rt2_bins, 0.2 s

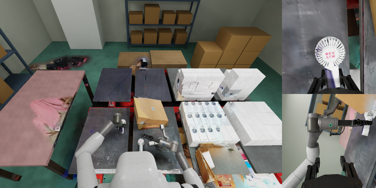R 401 -30 198, 31 94 11, 31 1 -95, 50. L 549 156 53, 25 -8 -97, -1 -100 8, 28. Camera -66 6 1162, 69 -2 -72, -1 -100 2

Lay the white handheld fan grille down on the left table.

0 128 128 129 128 128 127 77 131 131 113 137 129 128 255
